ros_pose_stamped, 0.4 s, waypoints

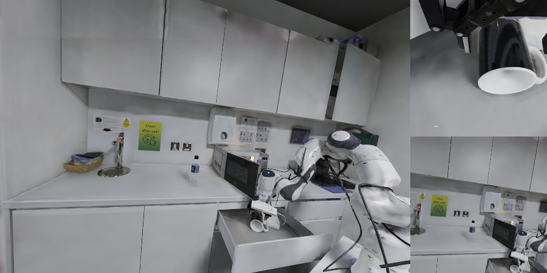R 469 146 -109, 18 -16 -97, -78 -62 -5, 88. Camera -28 909 466, 86 -50 -10, -49 -86 11
pose: {position: {x: 0.4686, y: 0.1456, z: -0.1092}, orientation: {x: 0.892, y: -0.436, z: 0.117, w: 0.030}}
gripper: {position: 0.0875}

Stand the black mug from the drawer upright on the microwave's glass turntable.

pose: {position: {x: 0.4713, y: 0.1417, z: -0.1053}, orientation: {x: 0.891, y: -0.436, z: 0.124, w: 0.029}}
gripper: {position: 0.0876}
